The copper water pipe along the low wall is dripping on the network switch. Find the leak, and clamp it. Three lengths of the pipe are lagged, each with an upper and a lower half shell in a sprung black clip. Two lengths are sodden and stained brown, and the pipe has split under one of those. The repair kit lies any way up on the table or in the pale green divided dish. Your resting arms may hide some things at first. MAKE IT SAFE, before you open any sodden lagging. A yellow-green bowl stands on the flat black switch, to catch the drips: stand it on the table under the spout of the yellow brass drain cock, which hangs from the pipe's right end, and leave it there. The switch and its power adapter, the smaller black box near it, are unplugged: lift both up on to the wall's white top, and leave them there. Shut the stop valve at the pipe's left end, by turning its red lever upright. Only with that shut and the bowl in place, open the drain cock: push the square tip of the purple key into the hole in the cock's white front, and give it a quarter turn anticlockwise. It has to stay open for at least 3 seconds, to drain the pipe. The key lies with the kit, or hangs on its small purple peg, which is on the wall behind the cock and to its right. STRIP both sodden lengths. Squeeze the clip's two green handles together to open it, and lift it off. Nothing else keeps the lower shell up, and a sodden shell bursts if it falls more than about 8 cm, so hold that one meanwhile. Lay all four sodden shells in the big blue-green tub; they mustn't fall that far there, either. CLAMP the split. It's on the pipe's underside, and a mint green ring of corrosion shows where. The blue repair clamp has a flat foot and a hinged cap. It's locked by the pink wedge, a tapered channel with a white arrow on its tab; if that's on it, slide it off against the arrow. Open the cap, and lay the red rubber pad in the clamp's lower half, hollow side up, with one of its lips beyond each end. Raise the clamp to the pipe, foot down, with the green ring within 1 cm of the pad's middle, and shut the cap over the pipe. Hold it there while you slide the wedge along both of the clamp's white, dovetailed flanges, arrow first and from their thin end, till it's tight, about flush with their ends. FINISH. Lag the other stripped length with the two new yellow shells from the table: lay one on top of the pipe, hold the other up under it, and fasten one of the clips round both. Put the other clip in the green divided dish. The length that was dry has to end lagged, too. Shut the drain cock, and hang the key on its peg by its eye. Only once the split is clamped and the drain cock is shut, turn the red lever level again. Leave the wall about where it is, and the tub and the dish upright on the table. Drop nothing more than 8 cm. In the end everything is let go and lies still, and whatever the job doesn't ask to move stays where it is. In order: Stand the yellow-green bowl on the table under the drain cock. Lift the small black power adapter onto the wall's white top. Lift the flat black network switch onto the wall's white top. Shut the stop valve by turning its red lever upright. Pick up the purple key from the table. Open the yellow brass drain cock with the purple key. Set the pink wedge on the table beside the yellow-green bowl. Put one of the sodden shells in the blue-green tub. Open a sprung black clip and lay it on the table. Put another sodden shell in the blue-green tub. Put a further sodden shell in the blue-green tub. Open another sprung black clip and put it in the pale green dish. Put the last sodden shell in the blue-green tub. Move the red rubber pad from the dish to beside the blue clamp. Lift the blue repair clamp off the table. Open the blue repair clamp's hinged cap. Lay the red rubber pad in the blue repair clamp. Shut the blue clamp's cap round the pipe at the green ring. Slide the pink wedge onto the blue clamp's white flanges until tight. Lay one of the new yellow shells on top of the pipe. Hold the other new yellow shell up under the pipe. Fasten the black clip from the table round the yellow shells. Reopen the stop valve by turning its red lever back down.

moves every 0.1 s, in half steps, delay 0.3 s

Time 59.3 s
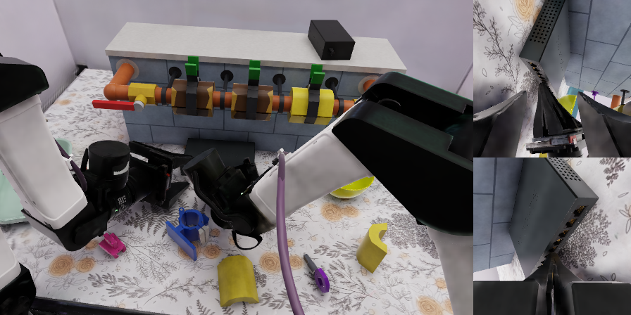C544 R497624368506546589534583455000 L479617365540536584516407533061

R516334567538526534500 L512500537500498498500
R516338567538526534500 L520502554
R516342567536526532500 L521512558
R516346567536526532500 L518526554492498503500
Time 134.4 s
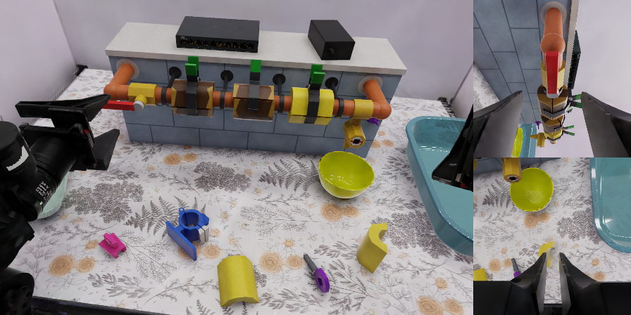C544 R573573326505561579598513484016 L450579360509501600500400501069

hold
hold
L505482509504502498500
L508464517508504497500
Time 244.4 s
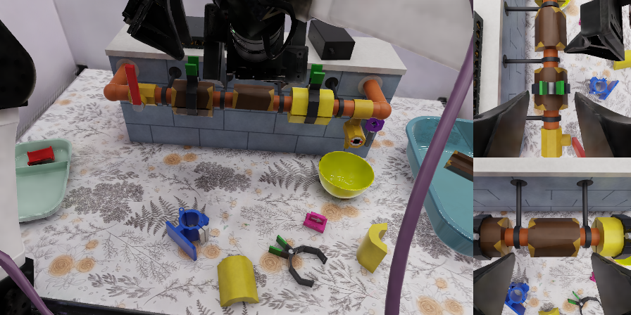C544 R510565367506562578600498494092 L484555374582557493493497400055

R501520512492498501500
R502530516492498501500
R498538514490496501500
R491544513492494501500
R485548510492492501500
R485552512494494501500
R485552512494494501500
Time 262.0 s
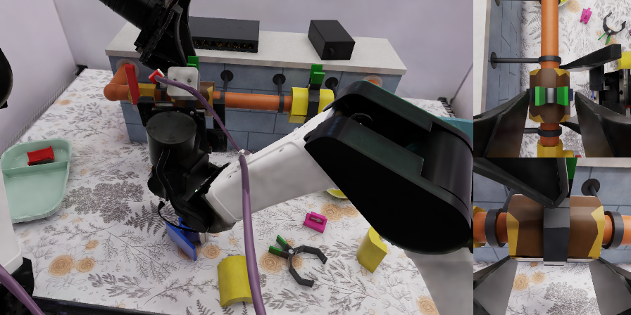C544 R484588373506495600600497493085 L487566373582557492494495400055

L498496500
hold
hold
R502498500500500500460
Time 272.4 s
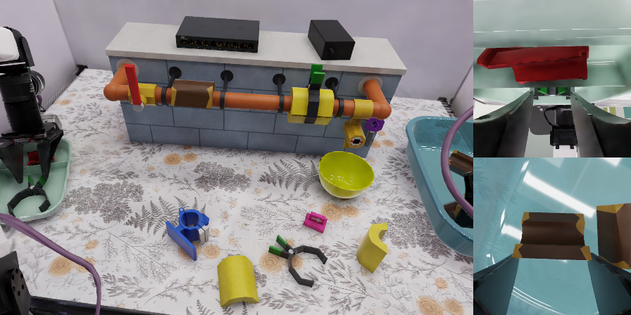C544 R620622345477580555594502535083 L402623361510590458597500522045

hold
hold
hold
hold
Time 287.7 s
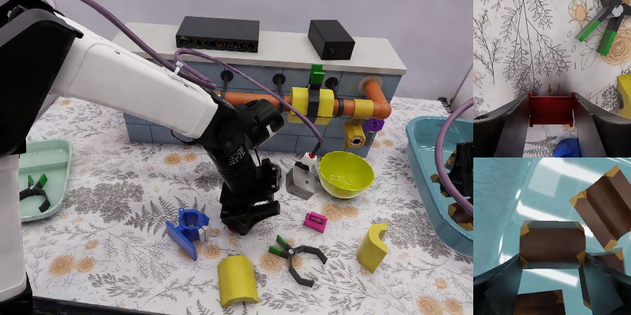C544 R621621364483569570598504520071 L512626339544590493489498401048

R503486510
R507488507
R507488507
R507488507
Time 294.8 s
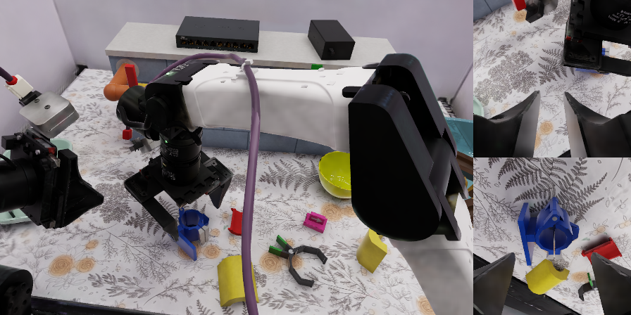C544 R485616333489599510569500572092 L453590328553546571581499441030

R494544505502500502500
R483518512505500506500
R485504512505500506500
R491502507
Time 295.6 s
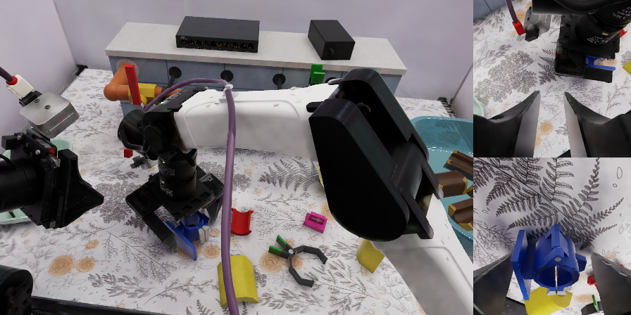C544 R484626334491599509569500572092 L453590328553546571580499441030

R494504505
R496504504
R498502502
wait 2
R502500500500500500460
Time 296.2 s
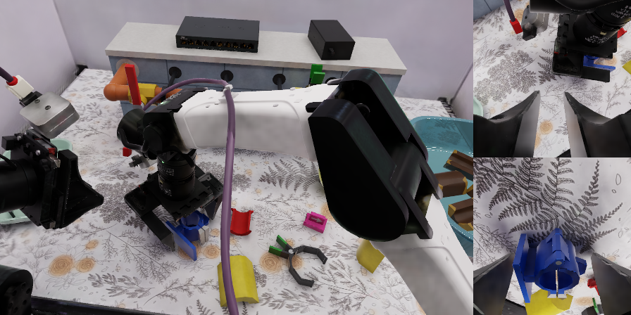C544 R483626335489599510569500572092 L453590328553547571580499441030

R502500500500500500460
R502500500500500500460
R502500500500500500460
R502500498500500500460
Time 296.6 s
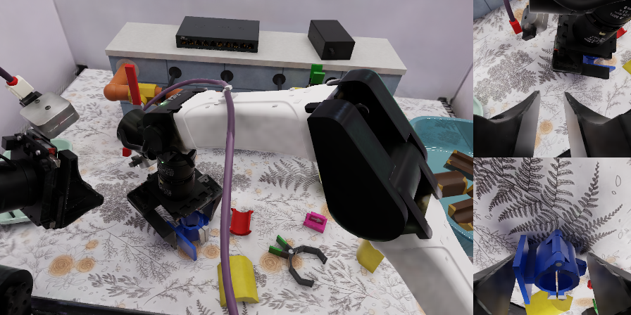C544 R483627335489599511569500572075 L453590328553547571580499441030

R502500498500500500460
hold
hold
hold
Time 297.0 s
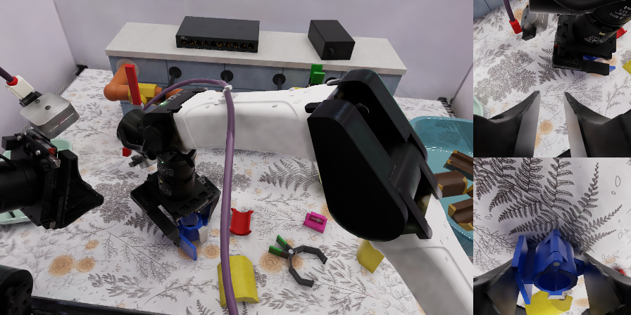C544 R483627335489599511569500572068 L453590328553547571580499441030

hold
R513466488
R526432479
R533414474498512502490
R535398472498522504490
R526400479498550514490
R522418481494572521490
R524436479488590521490
R520444480487600524490
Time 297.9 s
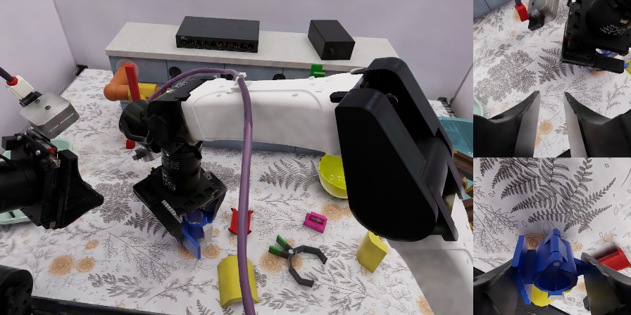C544 R485621333489599511571500570068 L453590328553547571580499441030

R513440490487606526490 L508472501512504501500
R511436493487608528490 L518444502524506501500
R512428501489608525490 L530436497528508501500
R519424506489610523490 L534438498528506499500
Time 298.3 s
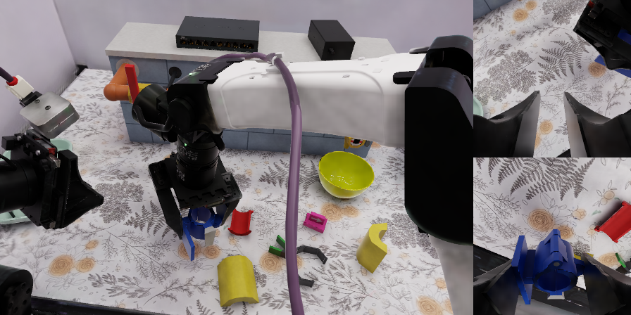C544 R489612328487598513593508537068 L453590328553547571580499440030

R516416520489610523490 L535446504526500501500
R520414530486610522490 L535448510527494503500
R520422532484606518490 L534448518527490503500
R516424532484602516490 L530454531527484503500
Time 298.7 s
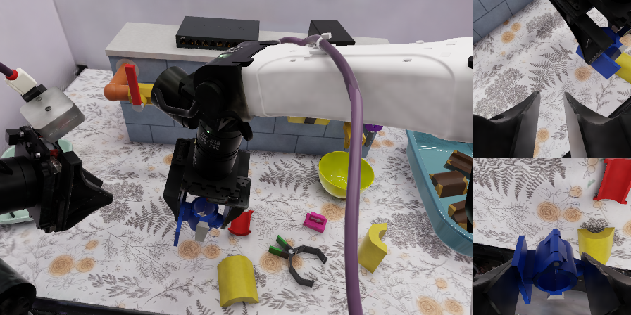C544 R490605327483597516598518495068 L459584324563541567571506430030

R503428530488584517490 L533458542527482503500
R497430527494568519490 L545456541530488503500
R500446518497546512490 L545478541523494503500
R504454514499528510490 L537500544515496504500
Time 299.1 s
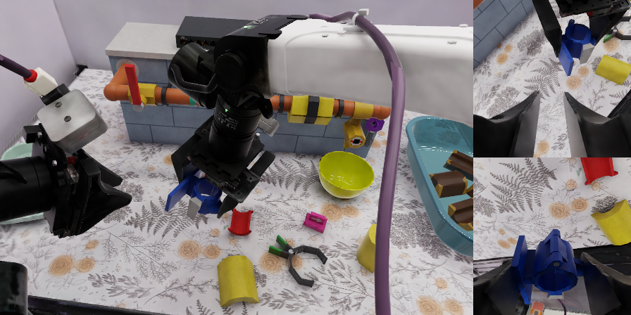C544 R492597330484597517582523448068 L468579320569537562561518423030

R505456511503516506490 L518504538510494501500
R507460509503510506490 L511510525506496501500
R507460509503508506490 L509512509
R507462509505506506490 L509512507
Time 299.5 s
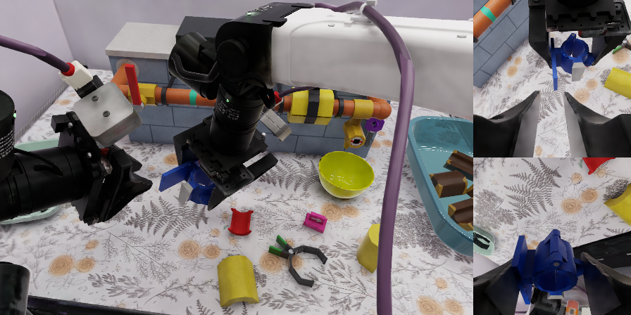C544 R490594332484597518565524428068 L474576325566533568562527426030

R507464507504504504490 L507514507
R507474505 L505516507
R504488502 L505516506
R504502500 L502510504
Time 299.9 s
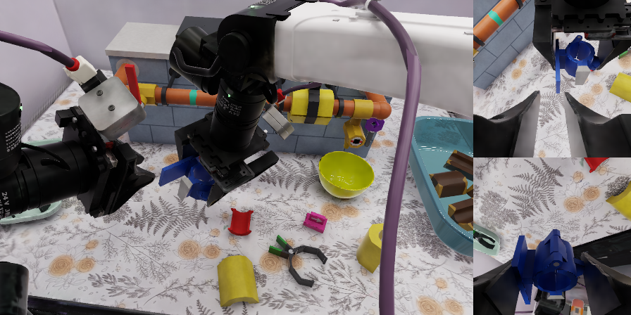C544 R491591333483597519562525426068 L475575327565531569563528428030

R502510500 L500502504
R500508500
R498508502
R498508502
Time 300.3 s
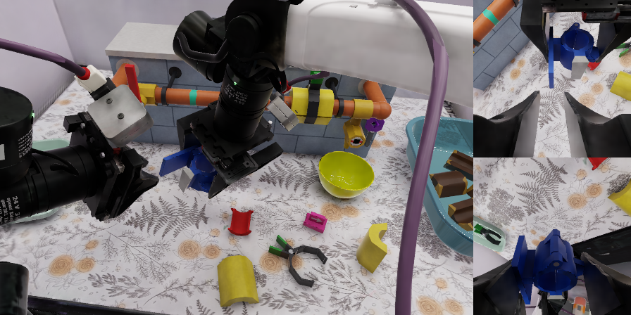C544 R491588334482596521561527426068 L476577327565532569562529427030

R498508502
R498508500
R498508500
R498508500
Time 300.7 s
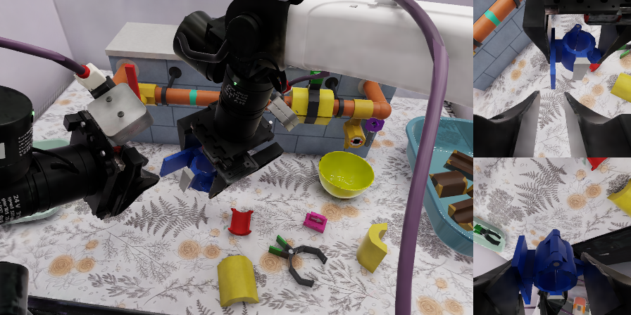C544 R491588334482596521561527426068 L476577327565532569563529428030

R498506500
R498506500 L511508511502498500492
R498506500 L523516524502498502492
R498506500 L532518533502498502494
R498506500 L536512534
R498504500 L538498530505502493500
L537492528507504491500
L528486519507504491500
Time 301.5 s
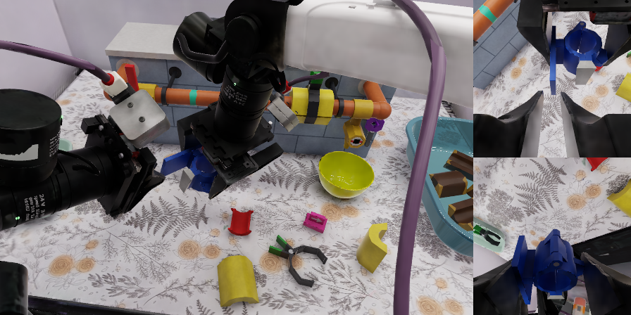C544 R491588334483596520561527425068 L478581331562535570563531429022

L519484512505504491500
L510482503505504491500
L506486501503502494500
L504488500
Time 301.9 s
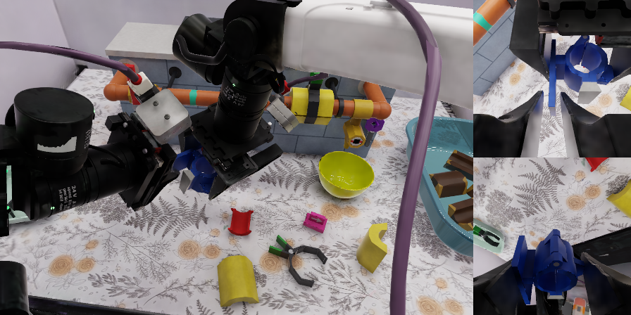C544 R491589334483596520561526425068 L482583335562534571563531429022

L504490498
L502492498
L502494498
L502496498
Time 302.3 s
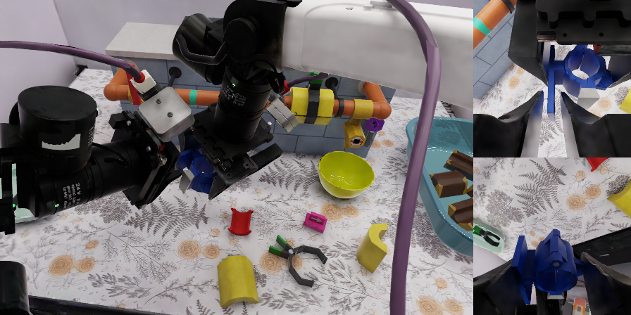C544 R491589334483596520561527425068 L483582335563533570563531429022

hold
hold
hold
L500500500500500500478
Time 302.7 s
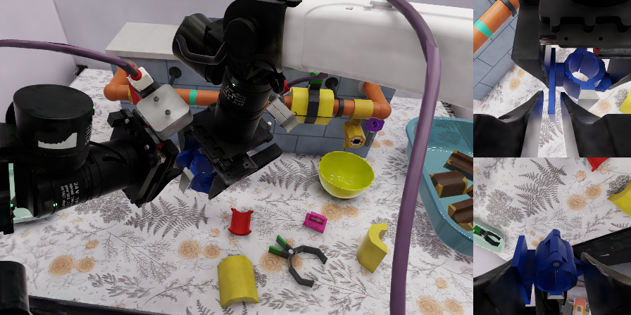C544 R491589334483596520561527425068 L483581336563532571564531429022

L500502500500500500478
L500502500500500500487
L498502500500500502494
L498500500500500502494
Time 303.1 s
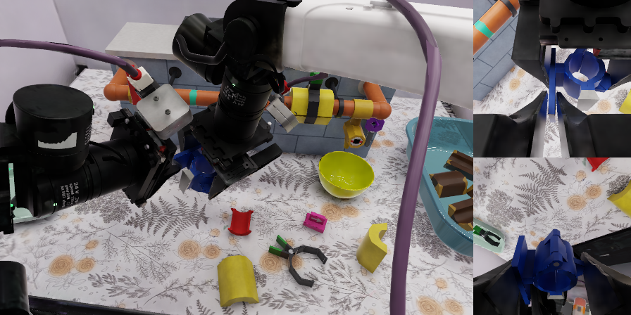C544 R491588334483596521561527426068 L483581335564532570564530429009

L498500500500500502494
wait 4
R502500498498500500520
R502500498498500500520
R502500498498500500519
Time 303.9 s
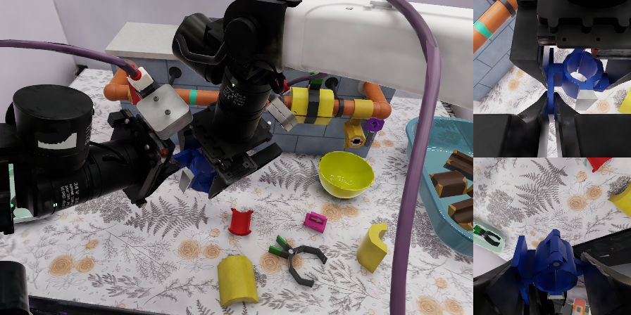C544 R491588334483596521561527426068 L483581335564532570563530429006

hold
L502496500
L502494500
L502494500
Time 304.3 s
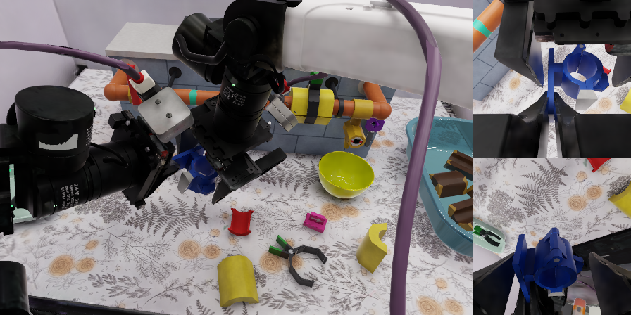C544 R491588334483596521561527426087 L483582335563533570562532429006

L502494500
L502494500
L502494500
L502494500
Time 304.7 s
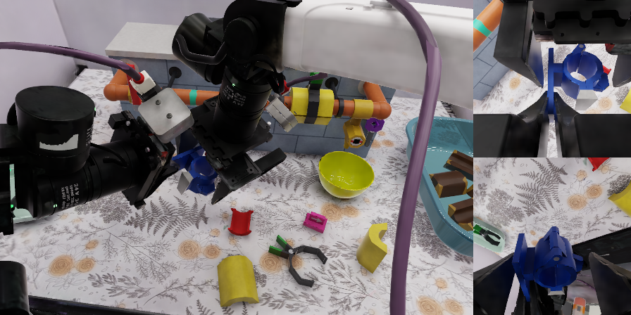C544 R491588334482596520561527426087 L483582335563533570562532429006

R505476493 L502494500
R508450485 L502494502
R512424479502498502500 L502494502
R511408475 L502494502
R532422462520498500500 L502494502
R551434452538500500500 L502496502
R568436440566502500500 L504494504494494487494
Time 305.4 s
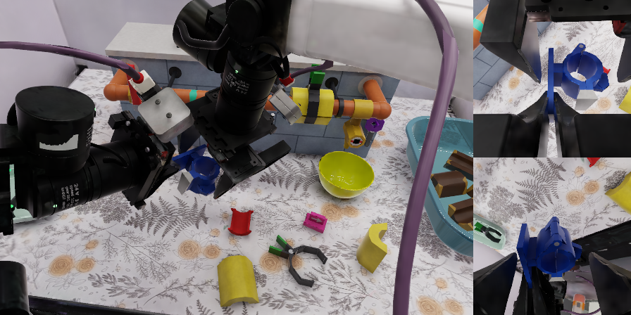C544 R492584333483597520561526425087 L483582335563533570563531428006

R570428444589504504500 L509492505489490475494
R548432476597506507480 L515492504479484460494
R527442505598510509481 L517494506474478453494
R507460529594516509486 L523498503468478447494
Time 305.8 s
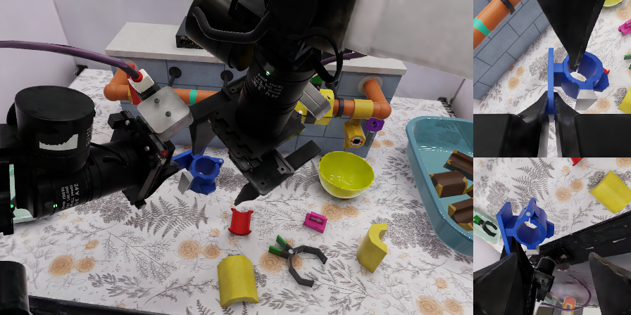C544 R501576323484593533564535432087 L483582335563532570564529429006

R500474534591516508500 L524506501466478446494
R494466551576516511500 L524510499463478444494
R491450565560516515500 L524514499463478444494
R493444561540514516500 L524512501461478442494
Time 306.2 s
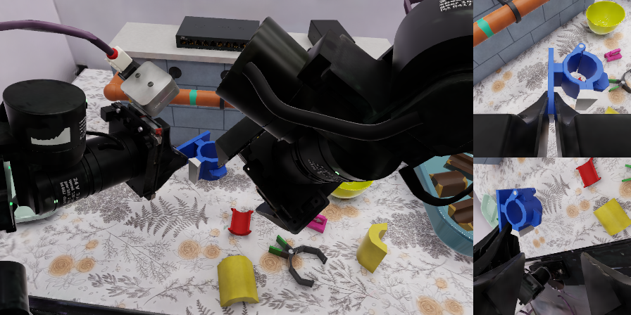C544 R506571316481572566566559454068 L486577336564524573574505433006

R495456545527512511500 L522508501463478442494
R501472524519508506500 L523508503463478442494
R502482514514506502500 L522508501463478442494
R503486512512504501500 L518510502466480450494
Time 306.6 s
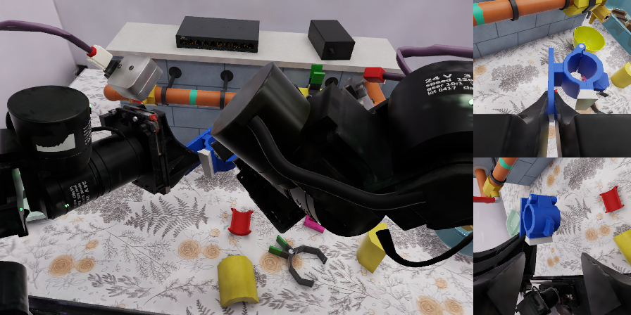C544 R505569321481554582561572466068 L490577335562519576578474443006

R503488510512504501500 L514508502471482455494
R503490508510502501500 L506510503480488470494
R503494506506502499500 L502516504488492483494
R502494504 L498522502493496495494
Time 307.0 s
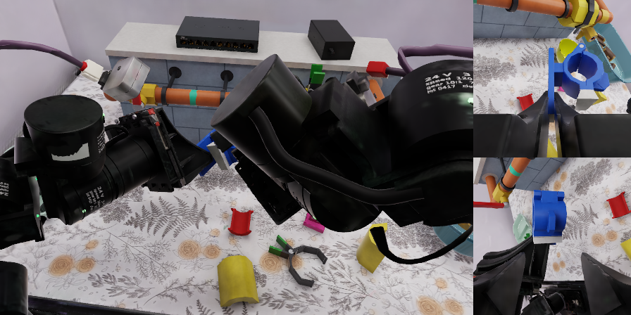C544 R505567323482551584559574468068 L494576336560516579572446457006

R502496502 L498524500
L496528500496500504494
L496530500497500506494
L496528498497500506494
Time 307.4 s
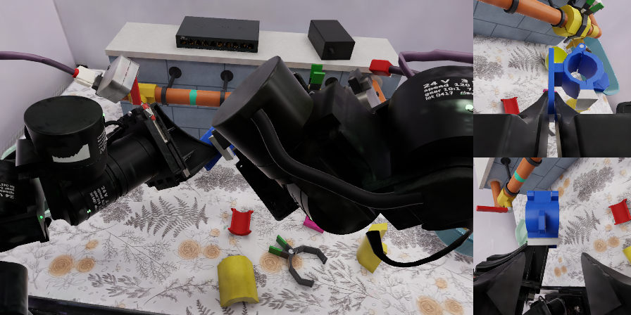C544 R505566324483548586559575470068 L495574336558513580566435463006

L498518500
L498508500
hold
hold
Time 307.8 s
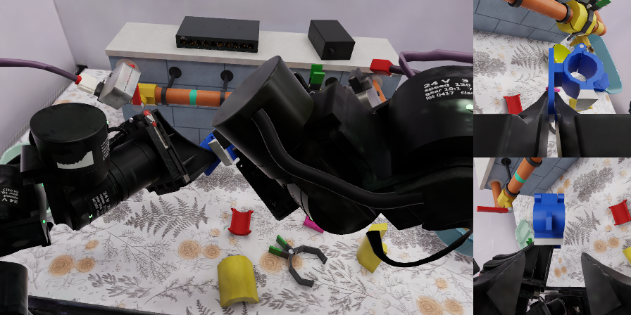C544 R505566324484548586559575470068 L494577336558515580567435464006

hold
R491512513
R483526528496502500500
R480532539
R479542543
R478542537496496498500
R480540533496494498500
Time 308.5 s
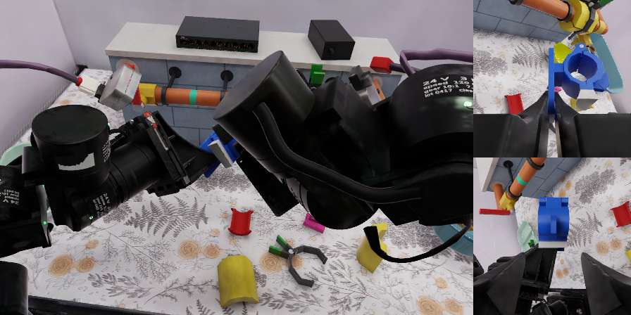C544 R505566326484547587558576470068 L494578336558515580567436464006

R484524522498494500500
R489512513500496502500
R490510503
R492512499
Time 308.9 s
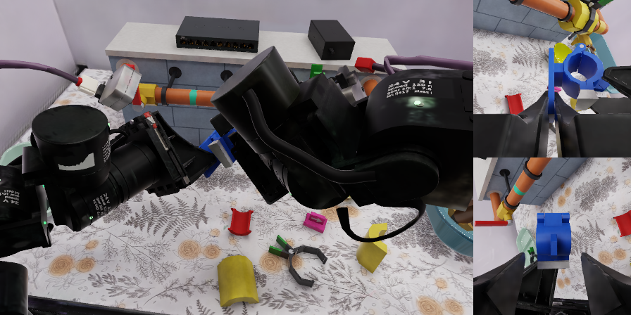C544 R505569332486547587558575468068 L494578336558515580567436464006

R494514499
R494516499
R494516499
R494516499
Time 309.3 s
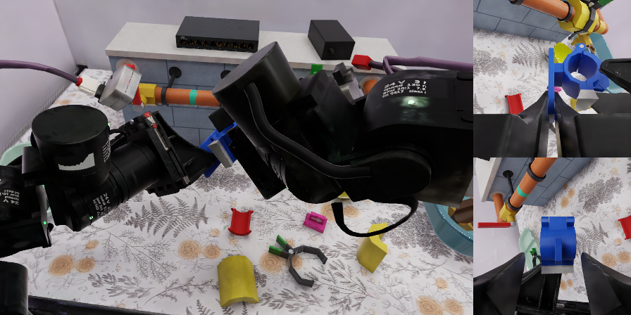C544 R504568334485546587557576469068 L494578336558515580567436464006

R496514498
R496512498
R496508500
R498506500
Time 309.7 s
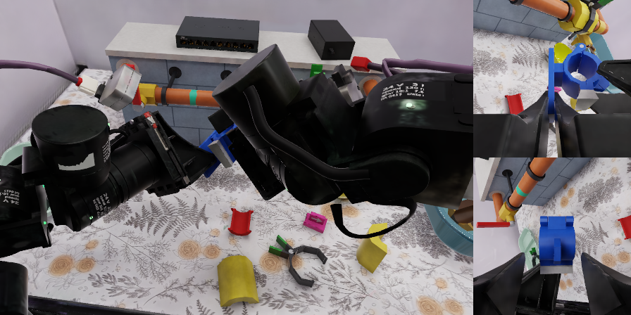C544 R504569334485546587557576469068 L494578336558515580567436464006

hold
hold
R500504502
hold
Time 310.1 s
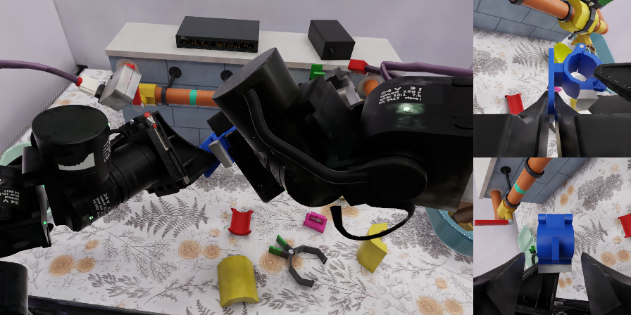C544 R503570334484547587557576469068 L494578336558515580567436464006

hold
hold
R500498500500500500460
R502498500500500500460
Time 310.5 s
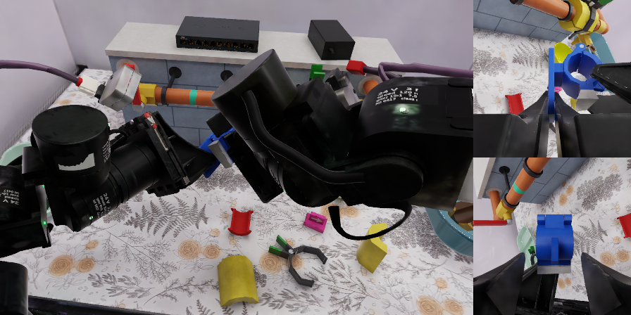C544 R503570334484547587557576469068 L494578336558515580568436464006

R502498500500500500460
R500496500500500500460
R500496500500500500460
R500496500500500500460
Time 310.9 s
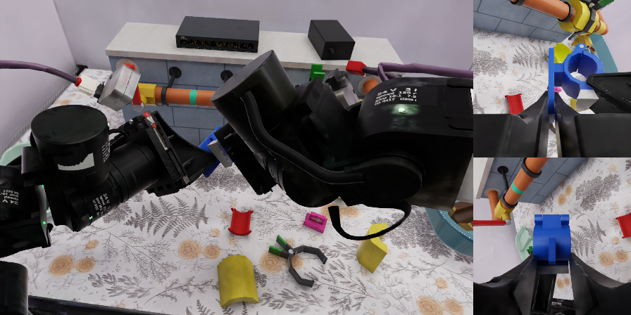C544 R503571334484548586558575469040 L494578336557515581567435464006

hold
hold
hold
hold
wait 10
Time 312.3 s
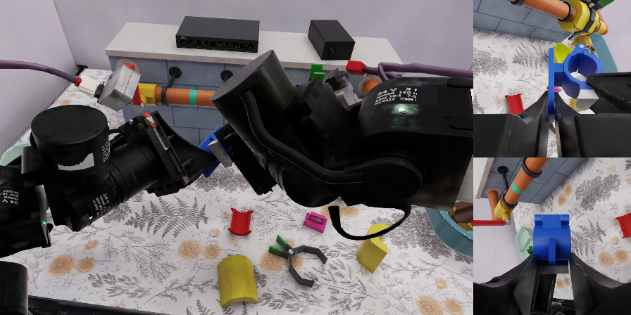C544 R503571334484548586558575469040 L494578336557515580567435464006

hold
hold
R500482498498500504490 L500500500500504500494
R502466496497498508490 L500498498500508498494
